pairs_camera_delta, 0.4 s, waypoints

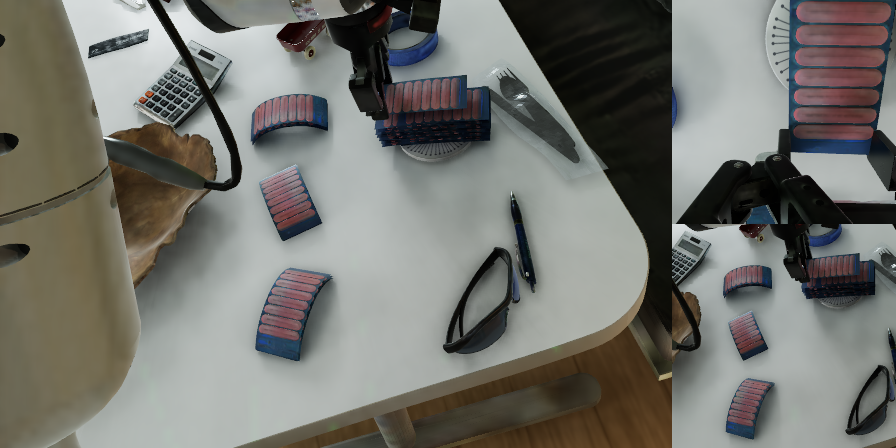R 59 -162 926, 26 55 79, -12 83 -54, 56. Camera 717, -25 -57 -78

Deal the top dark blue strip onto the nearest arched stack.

position x=-5 y=+1 z=-10 rotation rx=-1.1 ry=-0.1 rz=+0.3 grip=-12
